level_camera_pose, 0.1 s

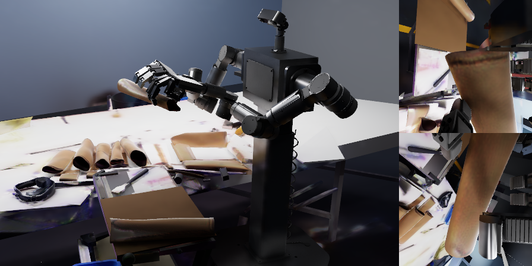R -207 468 1794, -61 70 -37, 66 71 25, 104, tips -59 -37 150, -92 -154 147, -69 -176 144, -6 -90 64. L -142 489 1709, -50 86 9, -62 -28 -74, 72, tips -57 73 135, -81 168 130, -46 169 130, -11 105 32. Camera 822, 0 34 94, 100 0 0
R448617699439570463566571525104t500500500i500500500m500500500r500500500 L464622677450586509438472426072t500500500i500500500m500500500r500500500

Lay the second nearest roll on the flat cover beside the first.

R450616699439570463566571525106t500499500 L464622677450586509438472426020m500499500
